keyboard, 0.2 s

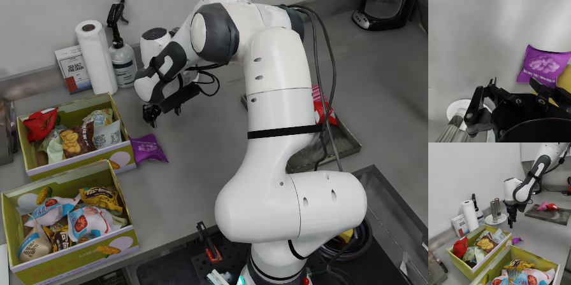R -167 1018 954, 1 100 -1, -77 0 -64, 88. Camera 1103, -1 76 65, 100 1 0

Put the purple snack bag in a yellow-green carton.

> a4 r2 s5 k1 e6 x40
